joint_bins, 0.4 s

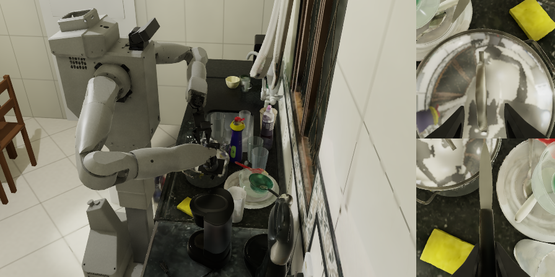R joints -69 -76 89 117 -36 -29 47, 455 -214 203, 5 53 -85, 100 -8 0, 16. L joints 60 54 -90 -133 82 46 -26, 373 6 190, 27 -52 -81, -88 -48 1, 39. Camera 646 -1518 1281, -14 81 -56, 99 16 0

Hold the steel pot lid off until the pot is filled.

128 128 128 128 128 128 128 0 135 122 116 133 130 121 125 92
